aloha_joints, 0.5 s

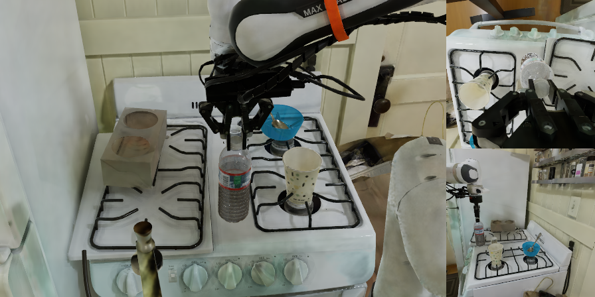R joints 68 -35 -35 -149 -23 117 56, 331 189 250, 0 -1 -100, 14 99 -1, 24. Camera -389 393 759, 80 -20 -57, -24 -97 0
[1.183, -0.613, -0.612, -2.592, -0.393, 2.036, 0.973, 0.28]

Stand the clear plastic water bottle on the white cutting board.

[1.165, -0.569, -0.640, -2.667, -0.405, 2.160, 0.997, 0.00]
